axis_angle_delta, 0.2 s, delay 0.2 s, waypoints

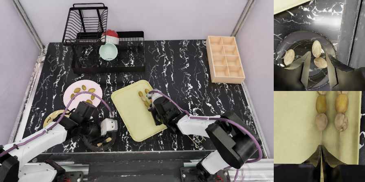R 280 -119 29, 64 31 -70, 44 -90 1, 1. L 169 114 62, 5 -64 -77, -100 -10 1, 30. Camera -151 -25 956, 53 -1 -85, -4 -100 -1

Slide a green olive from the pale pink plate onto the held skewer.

right position: 0.0 0.1 0.1; rotation: 0.91 0.04 0.41 0.3; gripper: 0.0
left position: 0.3 0.1 0.0; rotation: 0.37 -0.89 0.27 0.8; gripper: 3.0
